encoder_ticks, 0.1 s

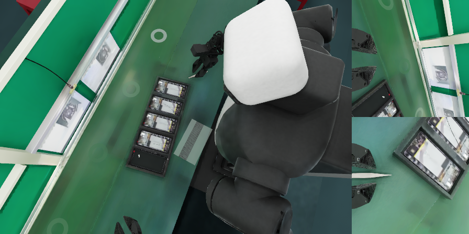R joints 33 -25 -7 -132 27 51 60, 260 -291 26, 31 29 -91, 69 -72 0, 26. L joints 38 11 61 -140 7 44 -70, 266 450 243, 74 -29 -60, -39 -92 -3, 22. Camera 165 212 959, 10 -24 -97, -92 -39 0
2422,1765,1969,547,2351,2634,2727,26,2485,2176,2739,450,2129,2548,1249,22

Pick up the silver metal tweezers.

2418,1765,1975,557,2350,2626,2724,26,2510,2190,2741,452,2165,2543,1281,22
